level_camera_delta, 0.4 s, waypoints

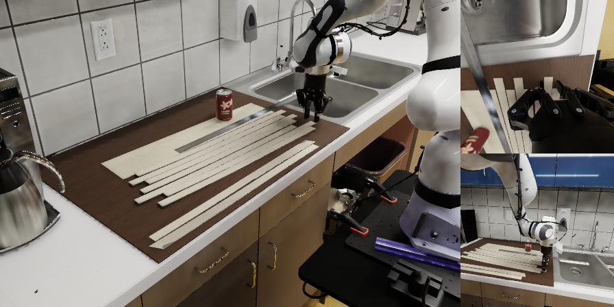R 284 662 1410, 0 100 -1, 70 -1 -71, 38. Camera 881, 0 50 87, 100 0 0

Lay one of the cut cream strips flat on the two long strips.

R500515501501500500501
